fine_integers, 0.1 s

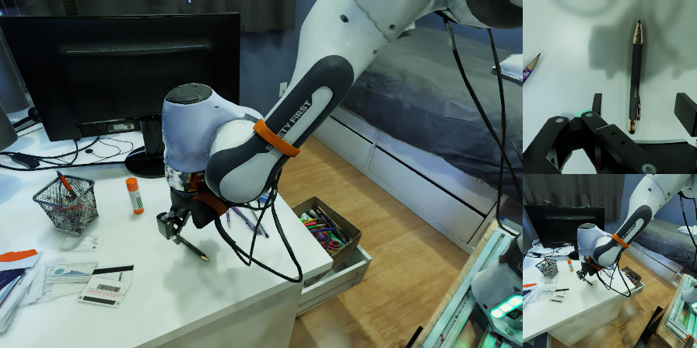R 551 389 54, 13 2 -99, -16 99 0, 70. Camera 111 608 579, 57 -56 -60, -67 -74 6
55147,38919,5449,-2355,29981,189,7008

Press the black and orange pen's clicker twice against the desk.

55025,39037,4936,-2455,29971,195,5574
